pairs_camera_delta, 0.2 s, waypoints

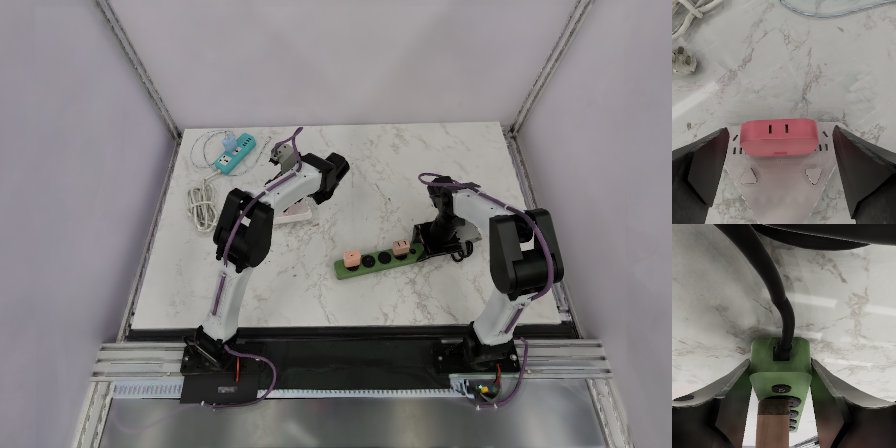R 231 74 1022, -5 53 85, 22 83 -51, 45. L -153 -100 1048, -74 -21 64, 56 -71 43, 84. Camera 949, -3 -50 -86

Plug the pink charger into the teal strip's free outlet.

R: grip=-7 | L: position x=+26 y=-1 z=-41 rotation rx=+0.4 ry=+4.0 rz=+5.5 grip=-23
